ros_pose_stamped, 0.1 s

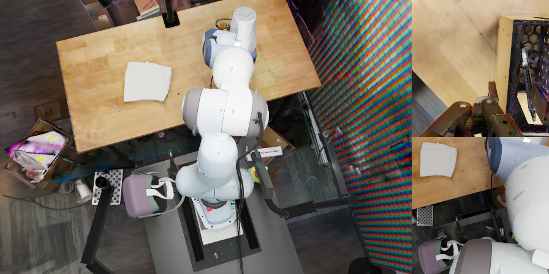R 497 -237 165, 0 0 -100, 79 -61 0, 39. Camera -120 58 1422, 25 -6 -97, -26 -97 0
pose: {position: {x: 0.4972, y: -0.2373, z: 0.1645}, orientation: {x: 0.897, y: 0.443, z: -0.001, w: 0.002}}
gripper: {position: 0.0388}

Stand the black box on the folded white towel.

pose: {position: {x: 0.4974, y: -0.2385, z: 0.1587}, orientation: {x: 0.897, y: 0.442, z: -0.002, w: 0.002}}
gripper: {position: 0.0381}
